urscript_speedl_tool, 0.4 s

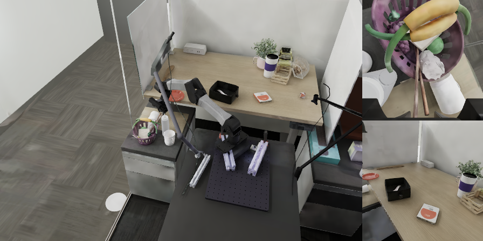R -148 1217 1492, -38 91 -14, -74 -21 64, 37. Camera 1354, -1 66 76, 100 1 0

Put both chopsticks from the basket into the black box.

speedl(in_tool([-0.002, -0.001, 0.023, 0.03, 0.01, -0.13]), a=5)
rq_move(148)
